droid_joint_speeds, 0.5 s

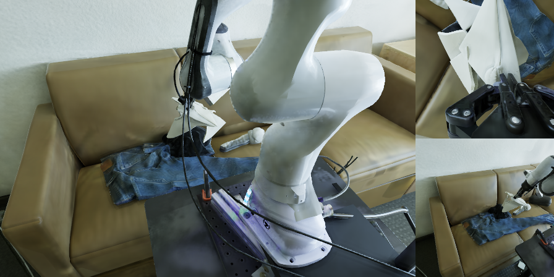R joints -7 19 12 -156 -14 198 -21, 474 89 388, 37 15 -92, -57 82 -10, 9. Camera -319 281 918, 72 -24 -65, -32 -95 0

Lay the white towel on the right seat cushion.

[-0.26, -0.05, -0.09, -0.11, -0.14, 0.08, 0.00, 1.00]
